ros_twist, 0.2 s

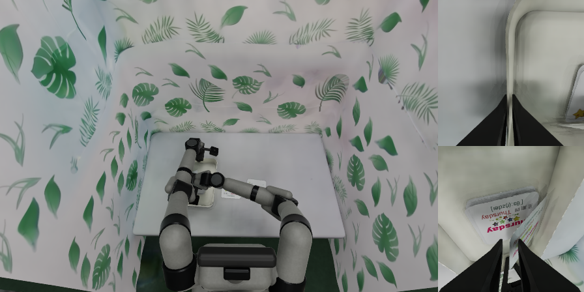R 436 173 68, 33 22 -92, 8 96 26, 20. L 588 167 28, -5 0 -100, -100 7 5, 6. Camera -107 26 1242, 54 2 -84, 1 -100 -2

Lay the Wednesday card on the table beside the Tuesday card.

right_twist: {linear: {x: -0.012, y: 0.033, z: 0.037}, angular: {x: 0.57, y: -0.05, z: 0.02}}
right_gripper: {position: 0.019}
left_twist: {linear: {x: 0.002, y: -0.003, z: 0.002}, angular: {x: 0.00, y: 0.00, z: 0.00}}
left_gripper: {position: 0.000}
